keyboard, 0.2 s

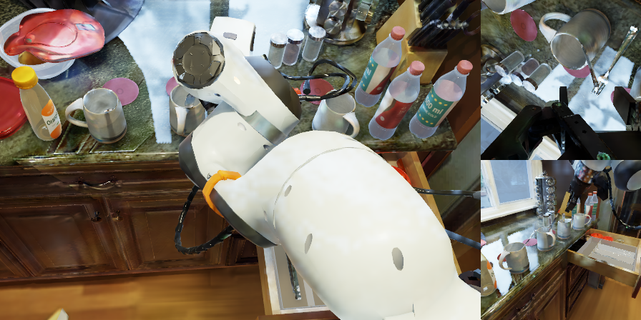R 66 664 591, 24 78 58, -79 50 -36, 52. Camera 1091, 8 84 54, 100 -9 0

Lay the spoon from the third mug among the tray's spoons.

> d2 f10 w6 i2 e5 j2 x1
